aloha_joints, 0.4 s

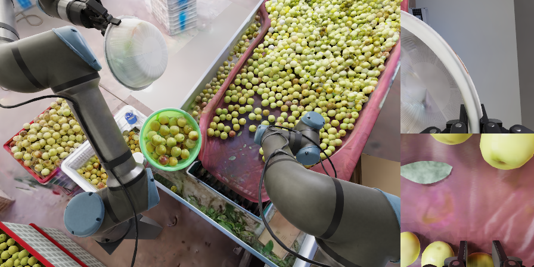R joints -69 -142 -86 -57 97 23, 619 -121 24, -27 1 -96, -5 -100 1, 30. L joints -26 -137 -46 -183 52 93, 478 553 525, 23 -97 9, -2 9 100, 13. Camera 146 -44 1049, 33 26 -91, 62 -79 0
[-0.456, -2.387, -0.805, -3.187, 0.914, 1.629, 0.15, -1.203, -2.470, -1.506, -1.002, 1.698, 0.397, 0.34]

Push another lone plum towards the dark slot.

[-0.456, -2.387, -0.805, -3.187, 0.914, 1.629, 0.00, -1.192, -2.429, -1.607, -0.929, 1.716, 0.455, 0.34]
